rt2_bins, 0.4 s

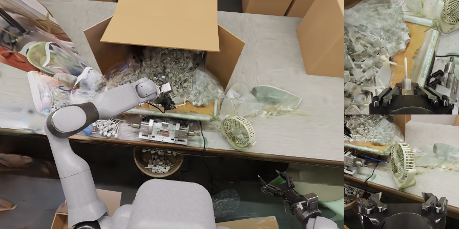R 297 -444 222, 75 31 -58, 38 -93 -1, 88. L 625 0 166, 27 -44 -86, -93 -35 -11, 18. Camera 31 -23 1193, 47 3 -88, 10 -99 2

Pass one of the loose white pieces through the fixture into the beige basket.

0 128 128 128 128 128 128 0 94 149 128 124 114 139 238
